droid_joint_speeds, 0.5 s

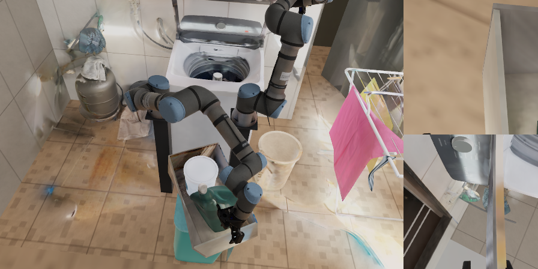R joints -115 -105 -72 -121 158 33, 539 -370 1301, 23 92 -33, -90 6 -44, 29. L joints -224 -151 -53 -70 74 -251, -715 -185 782, -15 25 -96, 89 46 -2, 87. Camera -1357 -90 2103, 69 4 -73, 10 -99 4

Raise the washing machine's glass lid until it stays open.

[0.05, -0.10, 0.14, 0.11, -0.04, 0.29, 0.68, 0.00, 0.00, 0.00, 0.00, 0.00, 0.00, 0.00]
